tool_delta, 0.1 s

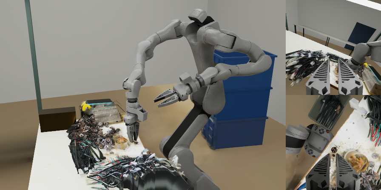R -55 875 1647, 1 100 0, -64 1 -77, 24. L 81 606 1546, -88 34 -34, -44 -31 84, 34. Camera 891, 0 34 94, 100 0 0

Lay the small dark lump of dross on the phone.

R499503500499500500499 L500500500500500500501
